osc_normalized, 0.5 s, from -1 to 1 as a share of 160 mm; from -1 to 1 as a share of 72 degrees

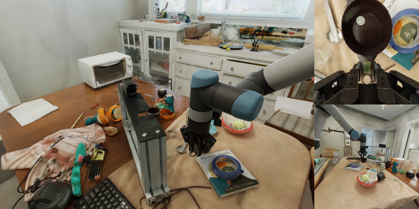R 557 150 109, 0 0 -100, -99 -13 0, 20. Camera 302 568 594, 63 -58 -52, -68 -73 -3

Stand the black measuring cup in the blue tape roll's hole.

[0.006, -0.003, 0.000, -0.003, 0.000, 0.001, 1.00]
